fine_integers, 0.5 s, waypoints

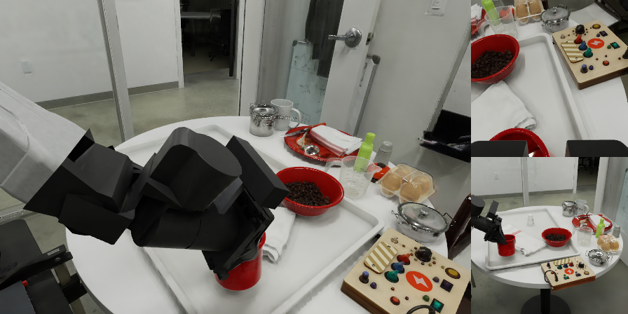R 319 -183 115, 83 -19 -53, -31 -94 -15, 4. Camera 83 -366 449, 63 59 -50, 70 -71 4
31852,-18259,11532,26689,-5500,15116,426

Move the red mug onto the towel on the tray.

32110,-18658,9378,26505,-4909,15928,0
